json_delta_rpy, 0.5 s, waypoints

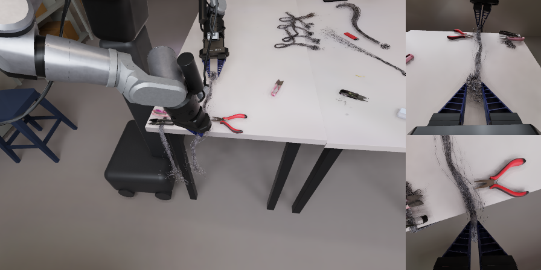R 246 -330 17, 12 33 -94, 94 -33 0, 14. L 266 -16 24, 4 -85 -53, -100 -4 0, 34. Camera 365 -774 552, -15 63 -76, 99 12 -10

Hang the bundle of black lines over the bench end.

{"right": {"position": {"x": -0.5, "y": 0.0, "z": -0.2}, "rotation": {"roll": 0.0, "pitch": 0.1, "yaw": 0.0}, "grip": 0.35}, "left": {"position": {"x": 0.0, "y": 0.3, "z": -0.5}, "rotation": {"roll": 0.0, "pitch": -0.1, "yaw": -0.1}, "grip": 0.28}}
